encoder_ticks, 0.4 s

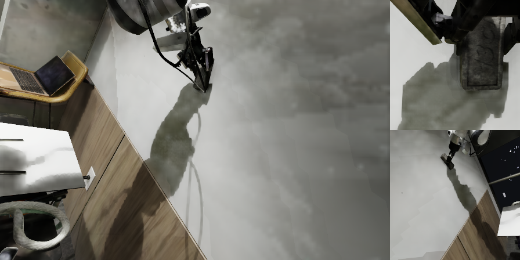R joints -15 -13 4 -128 -57 176 31, 655 -72 551, 86 -24 -46, -3 -91 41, 50. Camera 170 -483 513, 83 50 -24, 55 -63 55
1874,1899,2092,592,1404,4054,2404,50

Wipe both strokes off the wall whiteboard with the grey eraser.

1880,1872,2085,562,1416,4055,2392,9
